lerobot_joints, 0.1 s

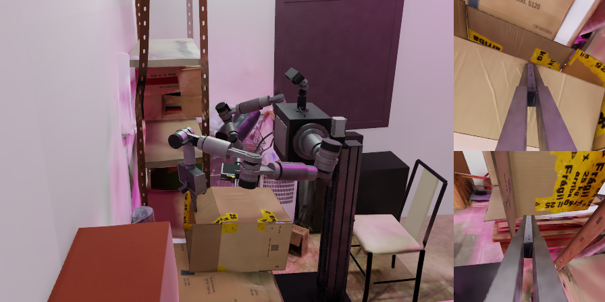R joints -22 65 -15 -112 3 15 57, 292 24 180, 18 92 -36, 98 -15 10, 0. L joints -13 70 5 -51 78 -101 125, 491 304 259, -6 0 -100, 39 -92 -2, 0. Camera 527 1773 1033, -10 -93 -34, -99 11 0
{"right_j1.pos": -22.0, "right_j2.pos": 65.0, "right_j3.pos": -14.9, "right_j4.pos": -111.9, "right_j5.pos": 2.6, "right_j6.pos": 15.1, "right_j7.pos": 57.1, "right_grip.pos": 0, "left_j1.pos": -13.1, "left_j2.pos": 69.6, "left_j3.pos": 4.9, "left_j4.pos": -51.2, "left_j5.pos": 77.8, "left_j6.pos": -100.5, "left_j7.pos": 125.4, "left_grip.pos": 0}

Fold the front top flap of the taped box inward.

{"right_j1.pos": -22.0, "right_j2.pos": 65.0, "right_j3.pos": -14.9, "right_j4.pos": -111.9, "right_j5.pos": 2.6, "right_j6.pos": 15.1, "right_j7.pos": 57.1, "right_grip.pos": 0, "left_j1.pos": -11.8, "left_j2.pos": 69.6, "left_j3.pos": 5.1, "left_j4.pos": -51.4, "left_j5.pos": 77.3, "left_j6.pos": -100.9, "left_j7.pos": 125.2, "left_grip.pos": 0}
